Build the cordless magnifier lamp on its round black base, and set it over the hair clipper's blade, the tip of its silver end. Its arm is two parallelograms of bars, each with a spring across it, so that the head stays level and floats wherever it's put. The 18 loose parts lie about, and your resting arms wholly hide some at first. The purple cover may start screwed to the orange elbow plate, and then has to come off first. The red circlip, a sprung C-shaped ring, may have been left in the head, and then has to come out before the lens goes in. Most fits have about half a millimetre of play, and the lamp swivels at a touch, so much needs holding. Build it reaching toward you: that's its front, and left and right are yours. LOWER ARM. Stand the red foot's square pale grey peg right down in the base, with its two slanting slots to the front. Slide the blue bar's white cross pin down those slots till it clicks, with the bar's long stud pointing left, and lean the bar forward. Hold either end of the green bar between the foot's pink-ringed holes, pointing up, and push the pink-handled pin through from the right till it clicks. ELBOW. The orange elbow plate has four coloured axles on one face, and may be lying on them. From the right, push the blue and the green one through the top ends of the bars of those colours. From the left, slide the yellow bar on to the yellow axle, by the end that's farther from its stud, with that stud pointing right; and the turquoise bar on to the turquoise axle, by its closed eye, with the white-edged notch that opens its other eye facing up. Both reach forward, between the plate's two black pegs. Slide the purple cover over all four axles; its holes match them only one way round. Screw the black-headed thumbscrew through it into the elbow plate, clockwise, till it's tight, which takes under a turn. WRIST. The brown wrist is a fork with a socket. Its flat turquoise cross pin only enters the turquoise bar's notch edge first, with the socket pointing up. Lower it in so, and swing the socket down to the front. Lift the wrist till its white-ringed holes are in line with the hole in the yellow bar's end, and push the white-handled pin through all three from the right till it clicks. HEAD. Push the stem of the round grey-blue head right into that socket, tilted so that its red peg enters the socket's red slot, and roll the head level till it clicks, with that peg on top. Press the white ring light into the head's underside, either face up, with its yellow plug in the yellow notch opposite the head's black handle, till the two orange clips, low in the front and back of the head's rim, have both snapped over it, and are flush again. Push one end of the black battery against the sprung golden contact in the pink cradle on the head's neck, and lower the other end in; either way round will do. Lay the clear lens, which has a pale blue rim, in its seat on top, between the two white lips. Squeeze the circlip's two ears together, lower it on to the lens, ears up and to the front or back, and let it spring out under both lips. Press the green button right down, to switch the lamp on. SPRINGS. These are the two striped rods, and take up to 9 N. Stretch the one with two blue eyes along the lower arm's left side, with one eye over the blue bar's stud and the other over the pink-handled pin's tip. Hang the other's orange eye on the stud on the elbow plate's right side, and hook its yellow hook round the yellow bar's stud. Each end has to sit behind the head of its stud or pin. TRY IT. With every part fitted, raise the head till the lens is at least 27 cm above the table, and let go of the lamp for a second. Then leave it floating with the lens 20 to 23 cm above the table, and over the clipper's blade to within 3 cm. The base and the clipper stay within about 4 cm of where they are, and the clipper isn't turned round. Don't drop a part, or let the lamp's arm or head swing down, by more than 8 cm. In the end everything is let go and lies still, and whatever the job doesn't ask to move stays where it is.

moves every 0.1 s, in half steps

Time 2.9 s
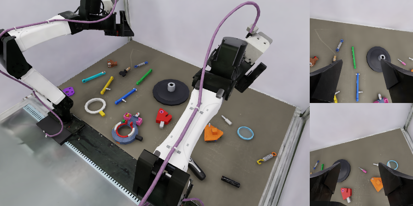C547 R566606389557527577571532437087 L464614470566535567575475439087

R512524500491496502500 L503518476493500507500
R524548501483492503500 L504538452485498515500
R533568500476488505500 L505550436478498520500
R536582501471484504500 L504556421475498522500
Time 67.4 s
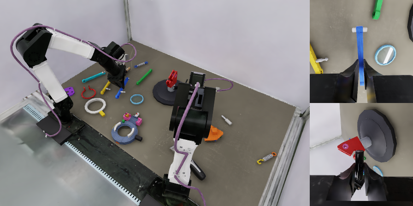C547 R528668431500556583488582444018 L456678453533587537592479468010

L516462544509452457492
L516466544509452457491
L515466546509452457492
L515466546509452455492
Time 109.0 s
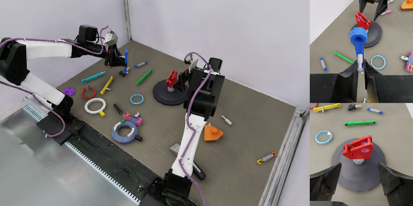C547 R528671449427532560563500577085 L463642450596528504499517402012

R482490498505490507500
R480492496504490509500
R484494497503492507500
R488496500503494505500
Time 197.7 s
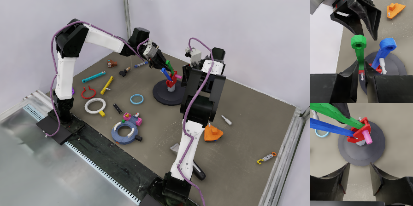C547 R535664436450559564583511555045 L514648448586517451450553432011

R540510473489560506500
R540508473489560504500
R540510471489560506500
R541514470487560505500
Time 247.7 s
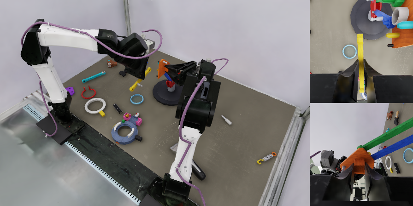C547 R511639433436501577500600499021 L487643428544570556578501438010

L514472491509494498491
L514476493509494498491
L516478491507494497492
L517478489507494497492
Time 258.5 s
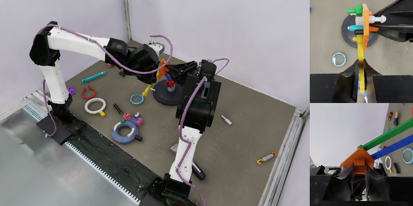C547 R512639433436501577501600499021 L499641420549557566579502439010

R496500501 L496502499
R496500501 L496502499
R496500499 L496502499
R496500499 L494500499
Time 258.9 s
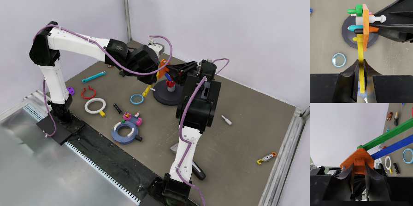C547 R512639433437501577501600499021 L499641420549555567580502440010

R496500499 L494500499
R496500499 L494500499
R496500499 L494500499
R496500499 L496500499
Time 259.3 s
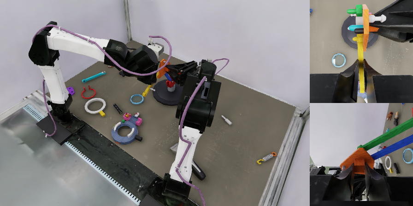C547 R512639433436501577500600499021 L498641420550555567580502439010

L496500499
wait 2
L496500499500500502514
L496500499500500502514
L496500499500500502512
R506500501 L494502509
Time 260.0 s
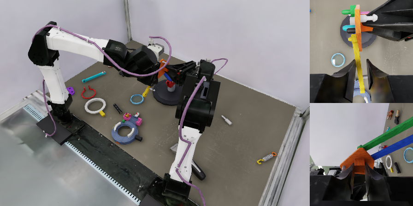C547 R511639433436501577500600499021 L499641419551555566578502438024

R508500502 L494502511
R506500501 L494502511
R506498501 L494502509
R506500501 L494502509
R506500501 L494502509
R506498501 L494502509
R506500501 L494502509
R506500501 L494502507
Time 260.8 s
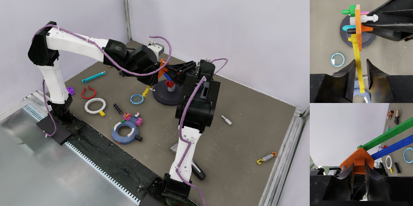C547 R511639433436501577500600499021 L499641419551555566578501438024

R506500501 L494502507
R506498501 L495502505
R504498501 L495502505
R504498501 L495502505
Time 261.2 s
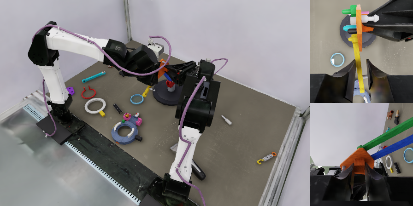C547 R511639433436501577500600499021 L499641419551556566579501438023

R504498501 L495502505
R504498501 L495502505
R504500501 L497502505
R504500501 L497502505
L497504504
L495506503
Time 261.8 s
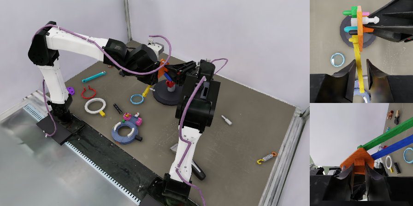C547 R511639433436501577500600499021 L499640419551556566579500438023

L495506503
L495506503
L486490487
L477474471500500500500
L453462482495502505500
L429456498492502509500
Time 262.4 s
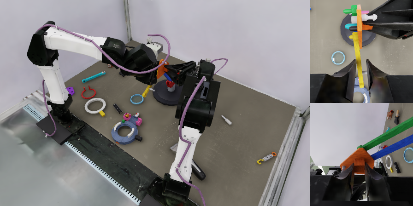C547 R511639433436501576500600499021 L496638417551556565579501438023

L426458512490502510500
L421472529487506516513
L420494543483508521513
L414514550482512529509
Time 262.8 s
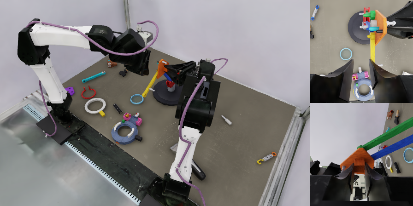C547 R511639433436501576500600499021 L487630423549560563580498440035

L435522530487514526500
L434534523486518528500
L430544525483520531500
L419550535481520535500
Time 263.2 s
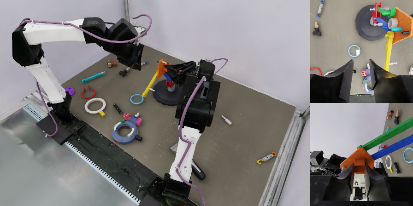C547 R511639433436501576500600499021 L479630431546568558578500438036

L433538529484516527500
L434538521485520525500
L433544517482522527500
L425552530480522529500
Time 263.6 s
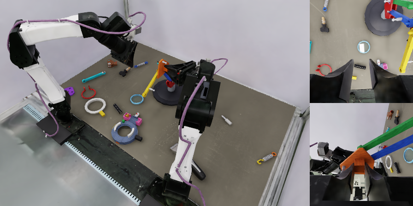C547 R511639433436501576500600499021 L470632439541574552577502436036

L436544522483518525500
L440546516481522525500
L440548514479524524500
L430554525476524526500
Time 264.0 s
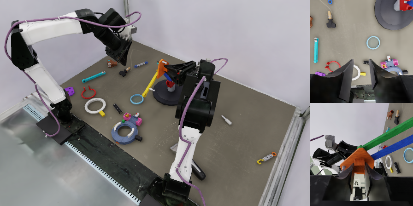C547 R511639433436501576500600499021 L461635447536581547575504434036

L419558535476520526500
L425562530476524526500
L430566525474526525500
L451558508477524522500
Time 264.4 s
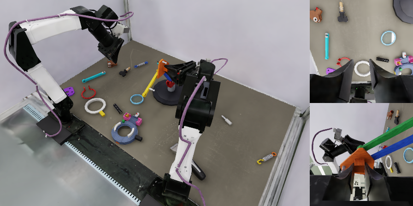C547 R511639433436501576500600499021 L450639457529586541574507433036

L453564511475524522500
L451568512473524521500
L440572523471522521500
L451564512476518518500
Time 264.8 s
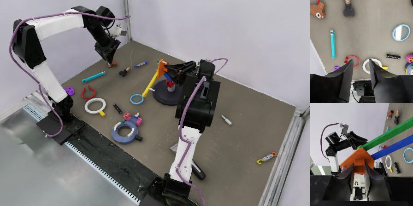C547 R511639433436501576500600499021 L441646465522591534571508430036

L453564511474520517500
L453564509474522517500
L445572519472520519500
L455560511475516513500
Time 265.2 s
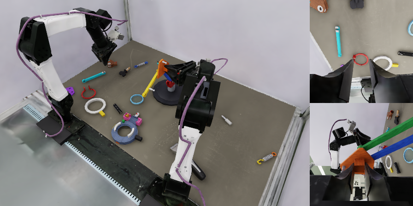C547 R511639433436501576500600499021 L435652470517595527568509427036

L457556512477516512500
L459554512477518512500
L451564521477518514500
L460556516477516512500
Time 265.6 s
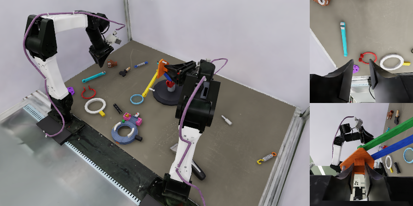C547 R511639433436501576500600499021 L427660475511597520565508425036

L460554518480516510500
L462552525482516509500
L460556529482516511500
L465552521482514509500
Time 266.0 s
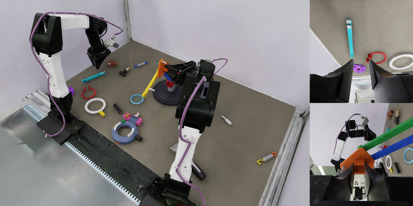C547 R511639433436501576500600499021 L421667480506599513562506422036

L468548518484512507500
L477540514489512506500
L479538514491512504500
L482538509489510504500
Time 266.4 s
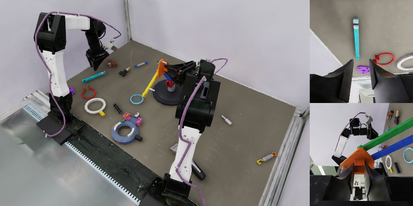C547 R511639433436501576500600499021 L417672484503600509560505420036

L485536505489510504500
L485530503489508504500
L489528502491508502500
L491526502491508502500
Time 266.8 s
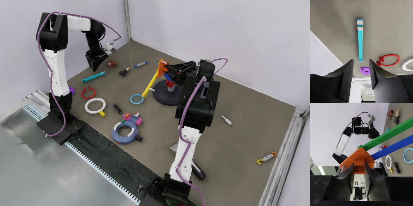C547 R511639433436501576500600499021 L415674485501600508559505419036

L490526500491506502500
L490528500489506502500
L493524496489506502500
L495518493490506500500
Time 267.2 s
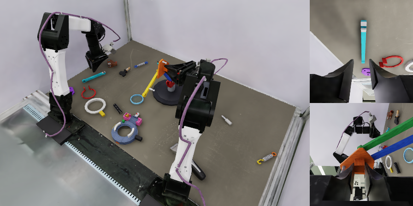C547 R511639433436501576500600499021 L414676487500600507559505419036

L498514491492506500500
L500512490492506500500
L500512490492504500500
L500512488492504498500
